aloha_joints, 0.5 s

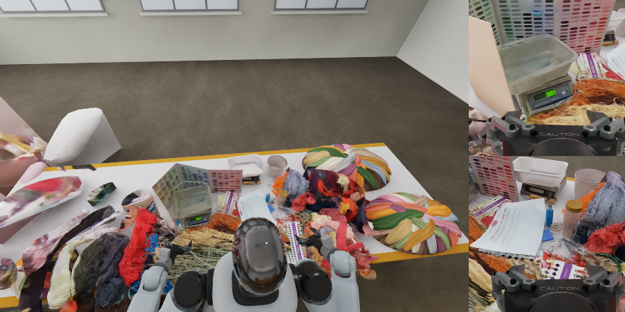R joints -110 73 79 136 14 -36 -50, 287 -344 216, 73 22 -64, 33 -94 5, 96. L joints 134 -51 -70 -135 -45 16 10, 297 328 199, 78 -22 -59, -29 -96 -1, 101. Camera -124 72 1340, 67 -5 -74, -6 -100 0
[2.342, -0.896, -1.230, -2.358, -0.779, 0.278, 0.179, 1.00, -1.920, 1.281, 1.373, 2.370, 0.253, -0.631, -0.868, 0.95]

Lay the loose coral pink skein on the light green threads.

[2.342, -0.896, -1.230, -2.358, -0.779, 0.278, 0.179, 1.00, -2.072, 1.045, 1.642, 2.348, 0.245, -0.595, -1.003, 0.81]
